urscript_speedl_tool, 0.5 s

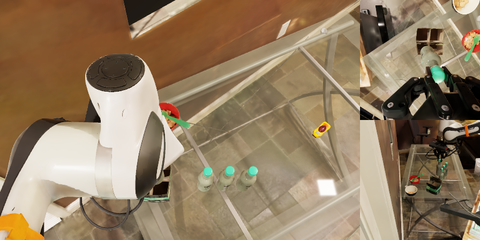R -71 615 214, 0 100 2, 7 -2 100, 26. Camera 958, 0 89 45, 100 1 0

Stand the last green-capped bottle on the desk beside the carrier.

speedl(in_tool([-0.098, 0.028, 0.040, 0.01, 0.00, 0.00]), a=5)
rq_move(255)
